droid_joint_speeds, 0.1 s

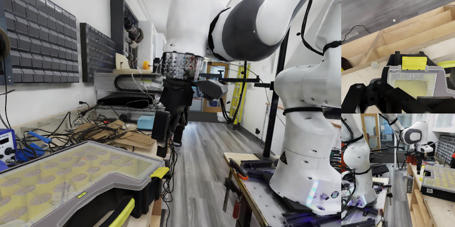R joints 12 -17 4 -156 -4 144 40, 396 105 174, 8 -3 -100, 36 93 0, 88. Camera 382 472 337, 4 -98 -20, -100 -5 5

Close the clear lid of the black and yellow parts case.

[0.00, 0.00, 0.00, 0.00, 0.00, 0.00, 0.00, 0.01]
